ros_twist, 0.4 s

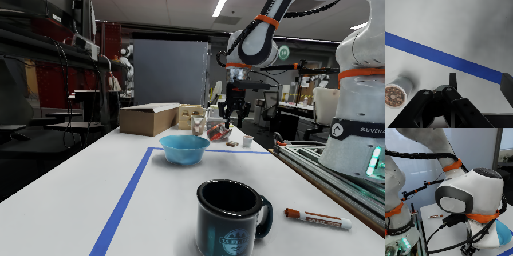R 269 -249 114, -3 3 -100, 96 30 -2, 56. Camera 500 466 258, -9 -97 -22, -100 8 6

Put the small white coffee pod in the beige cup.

twist: {linear: {x: -0.171, y: -0.157, z: -0.012}, angular: {x: 0.01, y: 0.00, z: -0.15}}
gripper: {position: 0.056}
